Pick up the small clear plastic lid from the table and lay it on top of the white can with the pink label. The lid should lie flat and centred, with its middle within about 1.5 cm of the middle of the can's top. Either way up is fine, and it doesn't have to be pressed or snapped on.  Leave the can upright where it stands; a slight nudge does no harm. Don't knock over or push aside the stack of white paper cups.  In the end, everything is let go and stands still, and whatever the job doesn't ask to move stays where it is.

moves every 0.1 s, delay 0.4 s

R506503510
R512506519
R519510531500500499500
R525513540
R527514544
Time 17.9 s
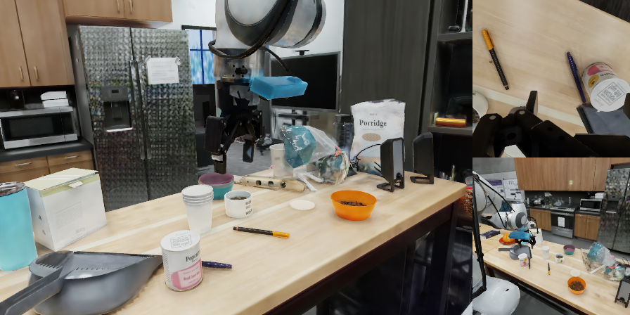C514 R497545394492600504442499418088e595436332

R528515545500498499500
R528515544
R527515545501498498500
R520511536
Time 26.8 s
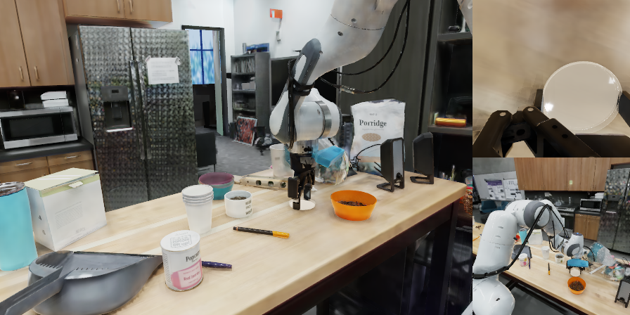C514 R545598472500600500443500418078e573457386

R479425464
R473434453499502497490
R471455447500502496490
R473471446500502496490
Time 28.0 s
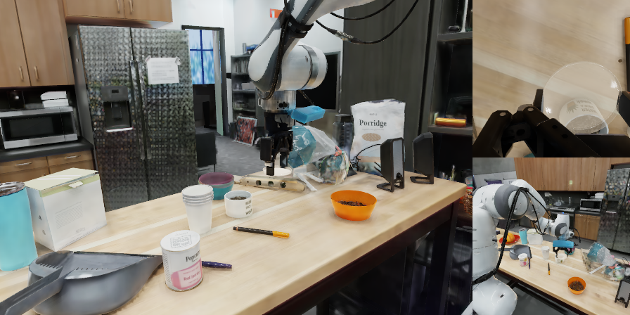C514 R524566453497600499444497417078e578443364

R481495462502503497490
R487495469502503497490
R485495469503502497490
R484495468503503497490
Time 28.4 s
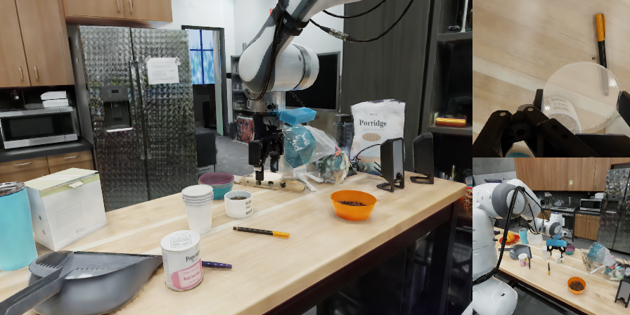C514 R515566443498600498444497417078e578442361

R480495464503503498490
R486495471503503498490
R485495470503502498490
R484496470503503498490
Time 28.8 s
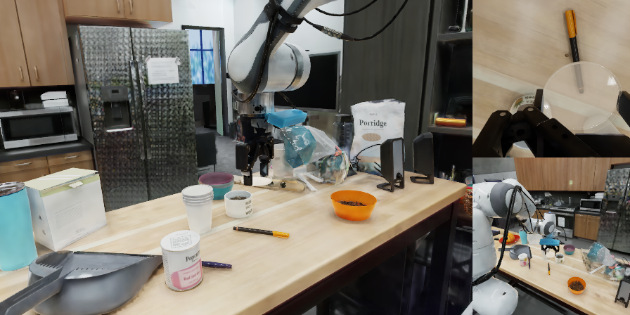C514 R508566435498600497444497417078e577442359

R480496466504503498490
R486496473504503498490
R484496471504502498490
R483496471504502498490
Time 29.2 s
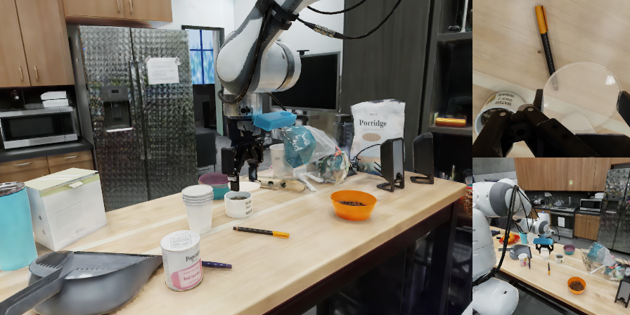C514 R500565425498600497444496417078e576441357

R479496467504503498490
R485496475504503498490
R482497474504503498490
R480497474504503498490
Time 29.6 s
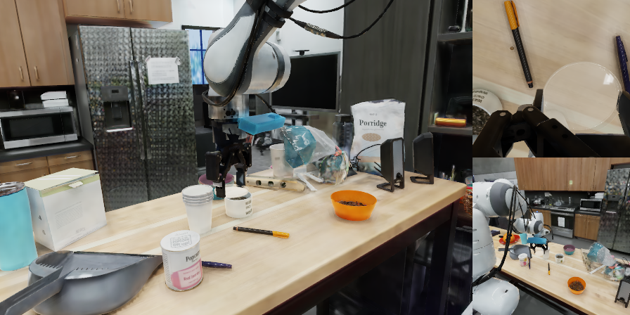C514 R492565416499600497444496417078e574441355

R475498471503503499490
R480498478503502499490
R479500479503502499490
R480502482503503498490
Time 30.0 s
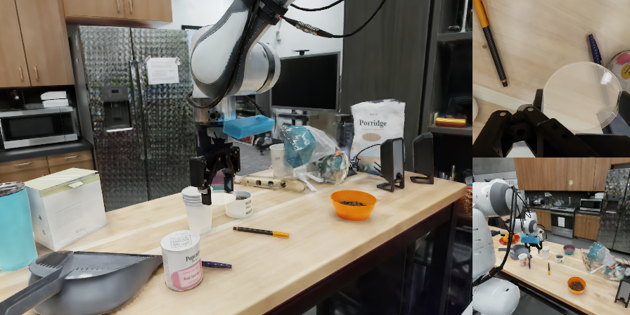C514 R485565407499600497444497417078e573441353

R480503483503503498490
R481503485504503498490
R484502488504503498490
R487503492503503498490
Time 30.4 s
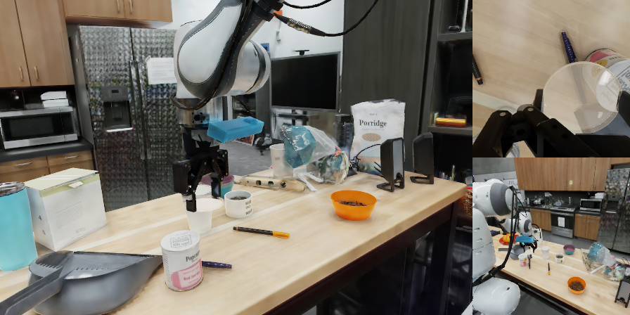C514 R479565398499600497444496417078e572441352

R490503494503502498490
R492504496503502498490
R493504497503502498490
R493504497503503499490
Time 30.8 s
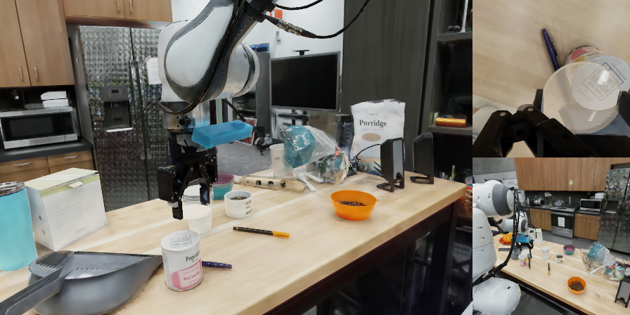C514 R474566393499600497444497417078e569442352

R493504497504503499490
R493503497504503499490
R495502499504502498490
R497501500503502499490
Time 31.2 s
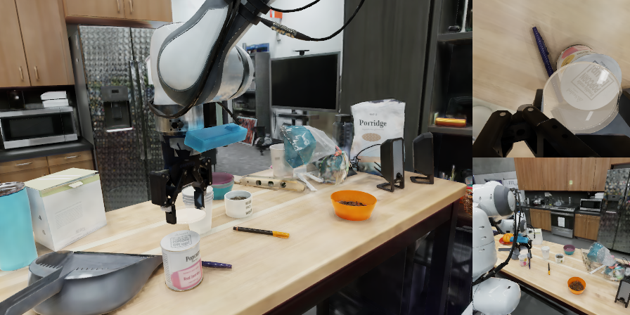C514 R472567391499600496444497417078e568443352

R498500502503502499490
R499500503503503499490
R499500503503503499490
R500500503503503499490
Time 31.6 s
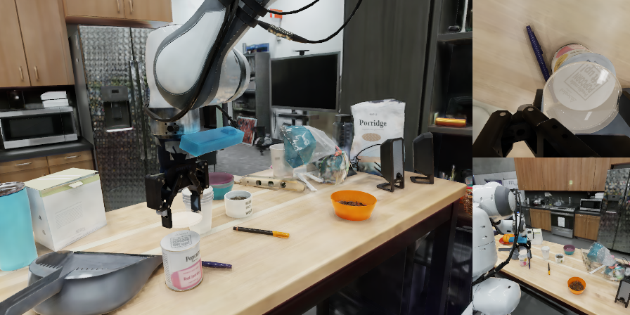C514 R470567389499600497444497417078e567443353

R500500502503502499490
hold
hold
hold
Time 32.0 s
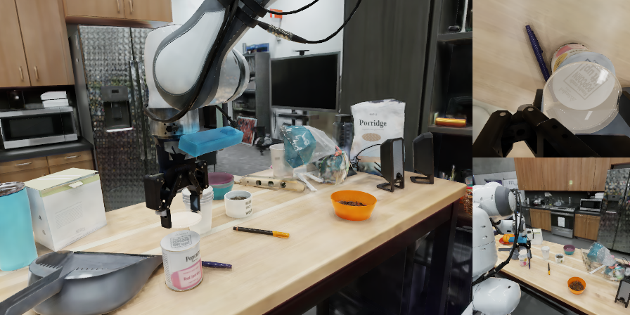C514 R470567390499600498443498418078e567443353

R500500502
hold
hold
hold
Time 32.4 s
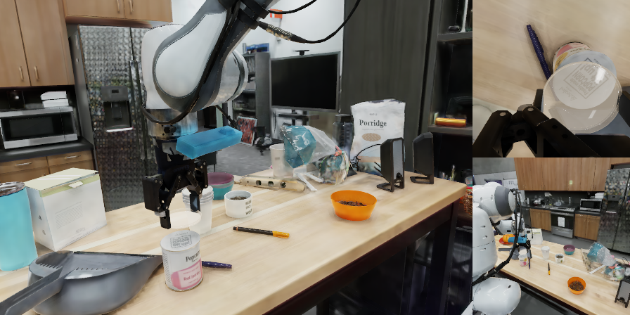C514 R470567390500600500442500418078e566443352

hold
hold
R500504496
R499509492
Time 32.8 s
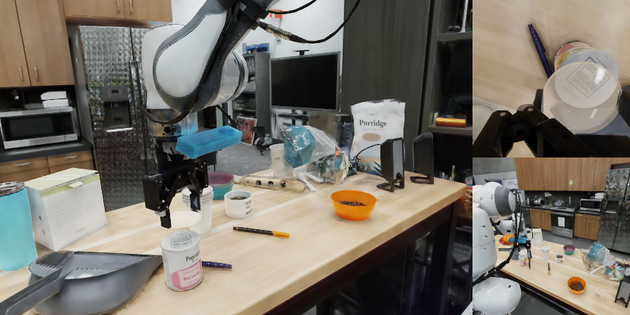C514 R470568390500600500442500418078e566444353

R498515490
R499519489
R501521491
R503520494
R504516497
R504512498
R504507499
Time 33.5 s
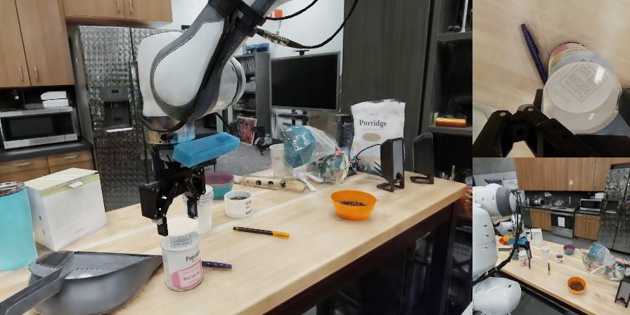C514 R468572387500600500443500418078e564445353

R505503499
R505501499
R505500499
R505500499
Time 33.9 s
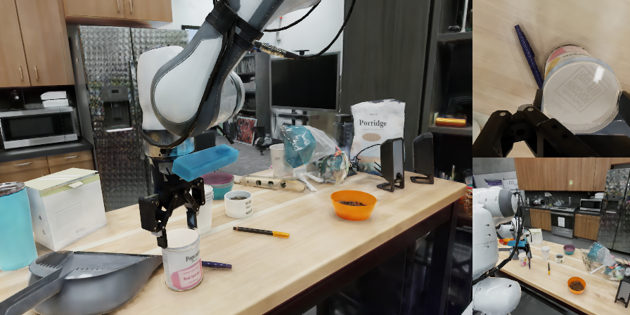C514 R468576387500600500443500418078e562446355

R505500499
R505500499
R505500499
R505500499500500500514
R505500499500500499511
R505500499500500499511
R503499500500500499506
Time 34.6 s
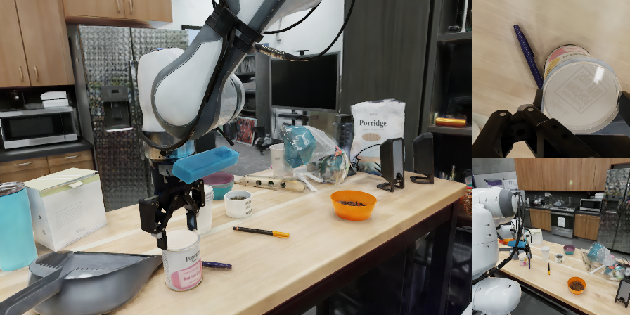C514 R468576387500600500443500418078e561446355

R500497501
R499496501
R499496501
R499497501
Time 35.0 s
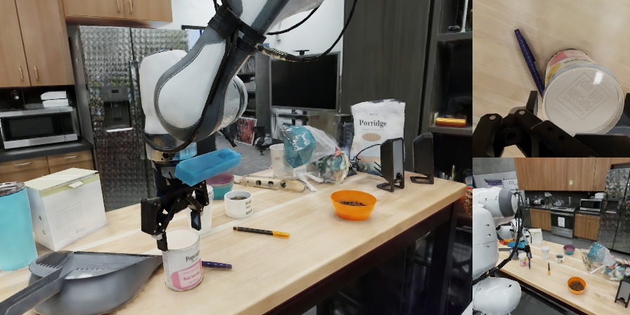C514 R469577386500600500443500418088e562446355

hold
hold
hold
R500491500
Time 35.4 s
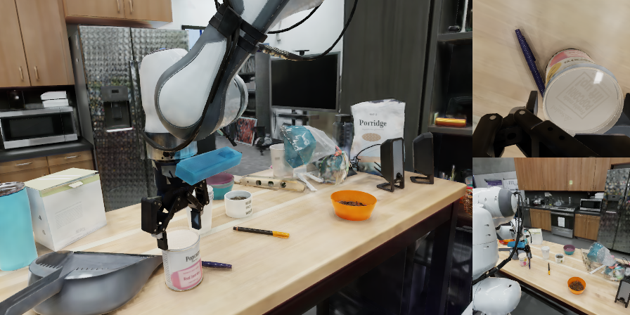C514 R469576387500600500443500418088e562446354

R499481500
R499463500
R498448500
R497445498
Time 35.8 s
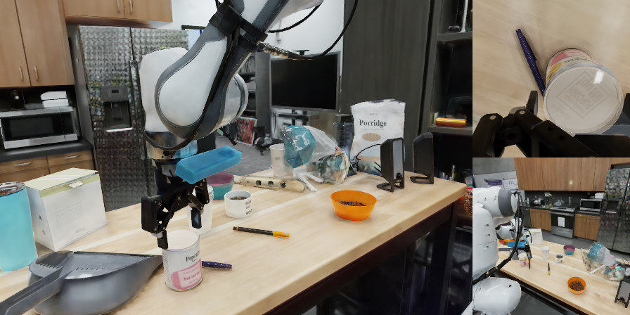C514 R470576387500600500442500418088e563445354

R497448496
R497466494
R496483494497500502500
R496496494496500501500
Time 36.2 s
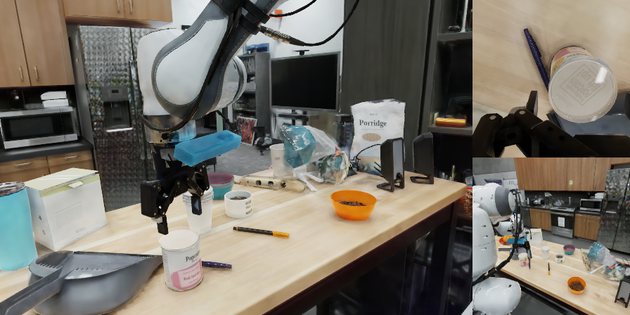C514 R470565388502600502442503418088e567443351

R495503494496500501500
R495504494496499501500
R495503494496499501500
R495503495497499501500
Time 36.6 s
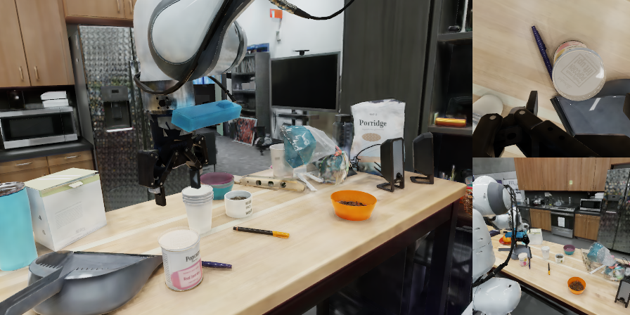C514 R470555388501600503442503419088e572441348

R496503497
R496502500
R496501501
R496500502
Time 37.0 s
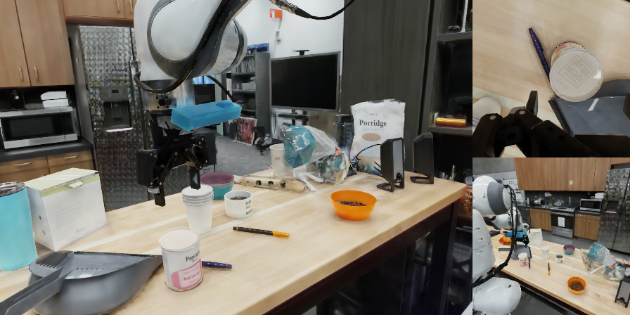C514 R470556387501600501441501419088e572441348

R497499501
R498499501
hold
hold
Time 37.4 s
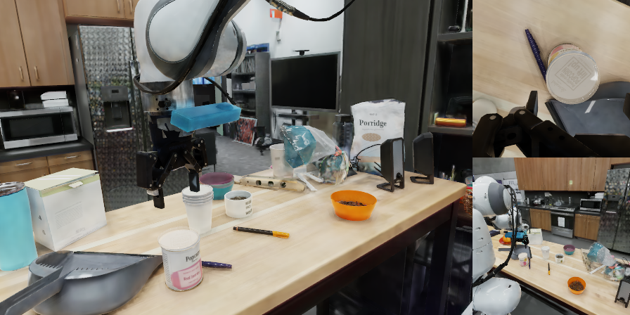C514 R470557386501600500442500419088e571441348

hold
hold
hold
hold
